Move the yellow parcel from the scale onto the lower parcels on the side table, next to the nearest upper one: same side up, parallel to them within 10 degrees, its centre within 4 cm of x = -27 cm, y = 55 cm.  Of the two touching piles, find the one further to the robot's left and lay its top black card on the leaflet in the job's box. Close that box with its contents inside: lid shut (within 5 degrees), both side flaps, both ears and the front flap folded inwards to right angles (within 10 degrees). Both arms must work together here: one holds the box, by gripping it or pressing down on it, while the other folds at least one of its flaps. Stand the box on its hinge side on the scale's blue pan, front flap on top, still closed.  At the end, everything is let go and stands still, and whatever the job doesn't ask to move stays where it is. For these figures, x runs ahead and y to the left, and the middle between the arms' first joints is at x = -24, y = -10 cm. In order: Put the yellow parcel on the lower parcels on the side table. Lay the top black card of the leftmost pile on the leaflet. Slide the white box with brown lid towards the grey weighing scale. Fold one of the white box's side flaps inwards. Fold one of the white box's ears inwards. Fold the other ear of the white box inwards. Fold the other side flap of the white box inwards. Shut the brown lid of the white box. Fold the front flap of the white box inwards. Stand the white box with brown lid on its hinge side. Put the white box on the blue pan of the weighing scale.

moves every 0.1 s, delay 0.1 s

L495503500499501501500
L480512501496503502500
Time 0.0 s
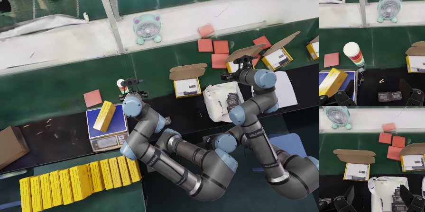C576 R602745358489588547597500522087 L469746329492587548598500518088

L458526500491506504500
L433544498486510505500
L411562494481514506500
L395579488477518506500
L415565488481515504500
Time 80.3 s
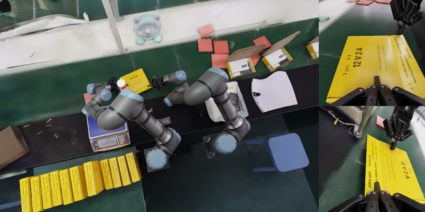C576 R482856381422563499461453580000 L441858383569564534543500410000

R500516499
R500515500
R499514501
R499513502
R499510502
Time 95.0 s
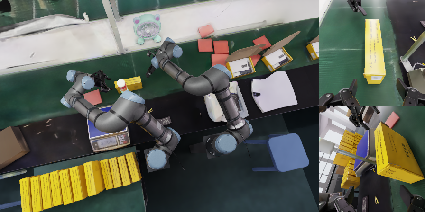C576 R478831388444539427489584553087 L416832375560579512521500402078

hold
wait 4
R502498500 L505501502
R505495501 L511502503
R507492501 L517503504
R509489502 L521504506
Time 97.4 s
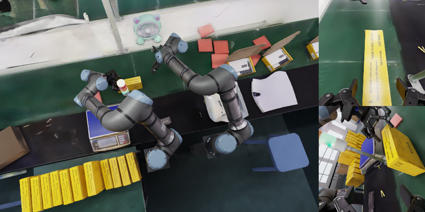C576 R488820390443539427489584553087 L436838380561578514522500402078

R509488502 L517512505
R509488502 L517514505
R508489502 L515513504
R506492502 L511510503
R504495501 L507507501
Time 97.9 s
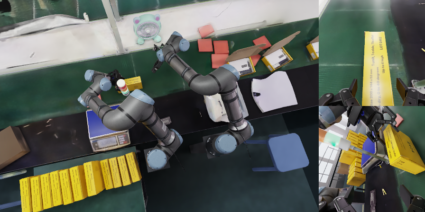C576 R490816391443539427489584553087 L441842381560579514522500402078

R502497501 L504504501499499500460
R501498501 L503502500499499500460
L502501500499500500460
hold
L501501500500500500460
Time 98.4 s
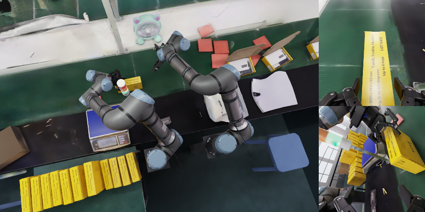C576 R491816391444539427489584553087 L441843381560579514523500403063

L501501500500500500460
L500501500500500500460
L500501500500500500460
L500501500500500500460
L500501500
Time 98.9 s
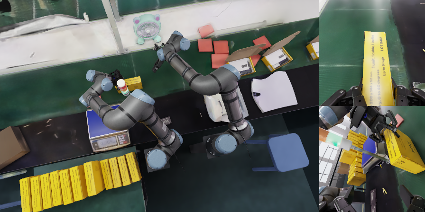C576 R491816391444539427489584553087 L442843381560579514523499403050

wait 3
L499495500
L498489500
L497483500
L496477500
L494474500
L494473500
L493473499
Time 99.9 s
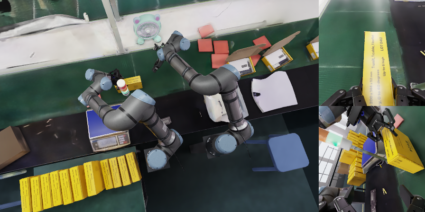C576 R491816391444539427489584553087 L441838381561578513523499403050

L494478500
L492479499
L490479499
L489478499
L487476498
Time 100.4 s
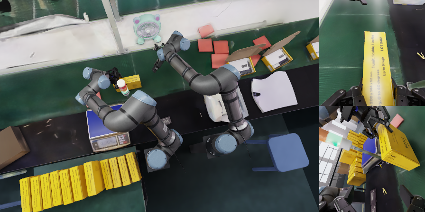C576 R491816391444539427489584553087 L440832381561578513523499403050

L487476498
L486476498
L487476498
L489480499
L489481499
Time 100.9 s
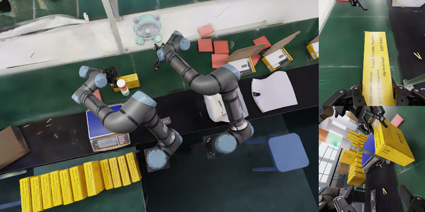C576 R491816391444539427489584553087 L436826380561578513523499403050

L490482499
L490483499
L490484499
L491485499
L491486499
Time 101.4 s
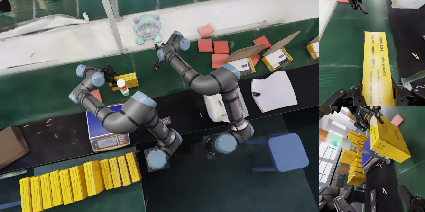C576 R491816391443539427489584553087 L434822380561578513523499403050

L492487499
L493488499
L493489499
L494490499
L494490499
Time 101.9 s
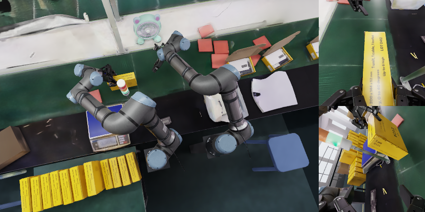C576 R491816391444539427489584553087 L432819379561578513523499403050

L495491499
L495491500
L495492500
L495492500
L495493500
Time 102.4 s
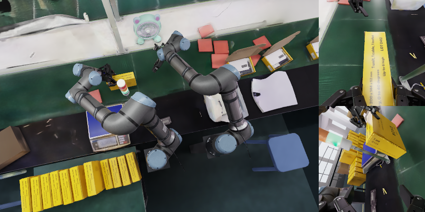C576 R491816391444539427489584553087 L431817379561578513523499403050

L496493500
L496493500
L496493499
L496493499
L496493499
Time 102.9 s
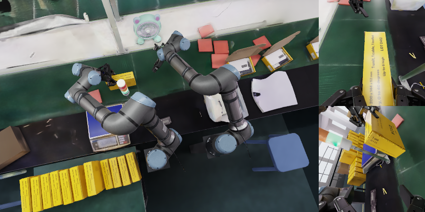C576 R491816391444539427489584553087 L431816379561578513523499403050

L496493500
L496493500
L496494500
L496495500
L497496500
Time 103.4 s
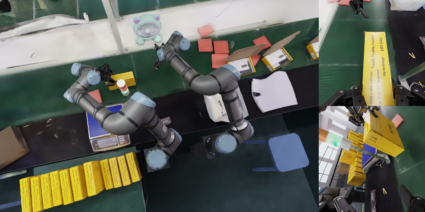C576 R491816391444539427489584553087 L430815379561578513523499403050

L497496500
L498497500
L498497500
L498497500
L499497500
L499498500
hold
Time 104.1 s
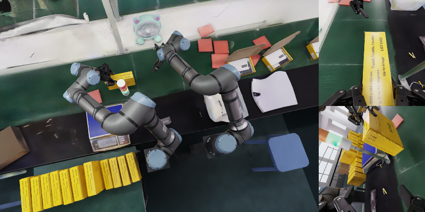C576 R491816391444539427489584553087 L429814379560579513523499403050

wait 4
L495500495500498500490
L482497479500493500490
L463493454500485500490
L446490425500475500490
L433487398500467500490
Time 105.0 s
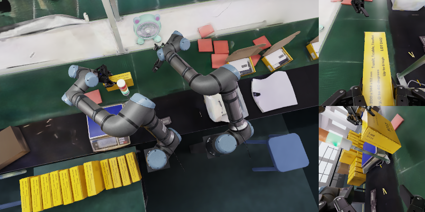C576 R491816391444539427489584553087 L424813372559579518530500405050

L446490413500472500490
L446490397500467500490
L452492386500463500490
L464494407500470500490
L468496397500467500490
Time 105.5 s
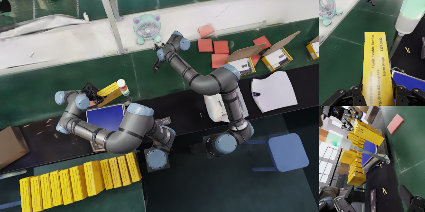C576 R491816391444539427489584553087 L408809345551579535557500418050

L476499396500466500490
L482501395500465500490
L488503404500467500490
L494503426500474500490
L498503451500482500490
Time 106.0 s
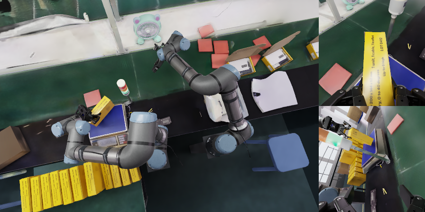C576 R491816391444539427489584553087 L400809312534579552584500445050

L500502472500489499490
L501502486500494499490
L501501493
L501501497
L501501498
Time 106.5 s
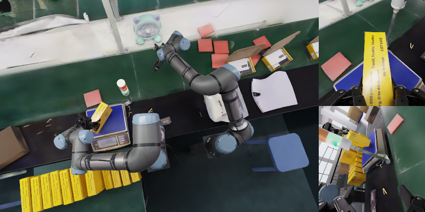C576 R491816391444539427489584553087 L400809305529579555588500453050

hold
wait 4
L500506501
L500512501
L499515501
L500519501
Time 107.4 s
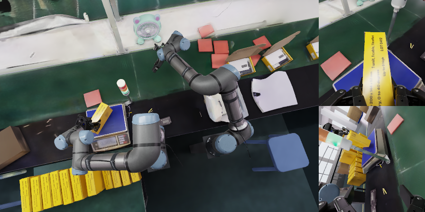C576 R491816391444539427489584553087 L400811305529579555589500453050

L500521500
L500518500
L500514500
L500509500
L500505500500501500537
